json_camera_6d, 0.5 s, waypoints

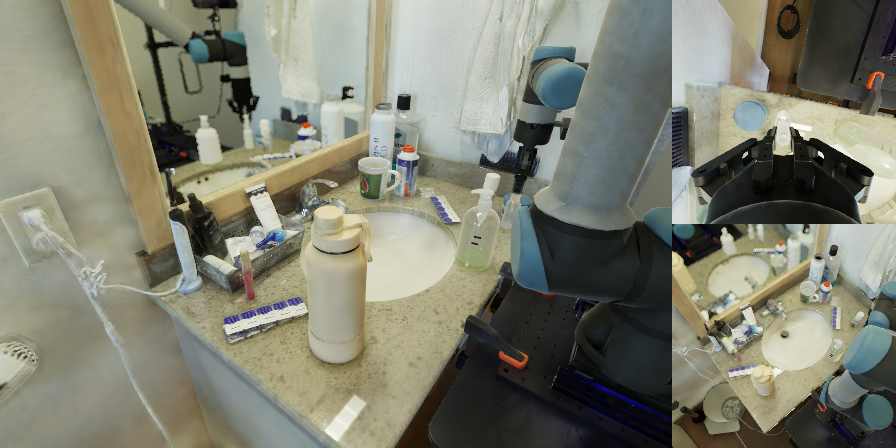R 443 -97 885, 1 86 51, -46 46 -76, 19. Camera 499, 0 -86 -51
{"arm": {"position": [0.443, -0.097, 0.885], "rotation": [0.886, 0.231, -0.403, -0.465, 0.458, -0.758], "gripper": 0.019}}

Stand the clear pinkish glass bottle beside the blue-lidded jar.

{"arm": {"position": [0.443, -0.096, 0.885], "rotation": [0.881, 0.235, -0.410, -0.472, 0.456, -0.755], "gripper": 0.040}}
